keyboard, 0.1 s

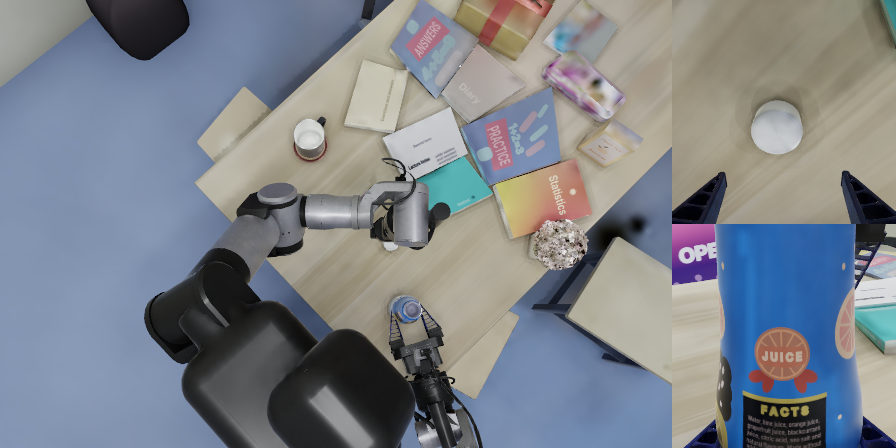R 167 1342 -14, -29 9 95, 96 0 29, 63. L 146 1337 159, 0 100 -1, 100 0 -2, 67. Camera 1423, 0 99 14, 100 0 0

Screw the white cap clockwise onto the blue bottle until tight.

R> r2 w1 x3 L> x1
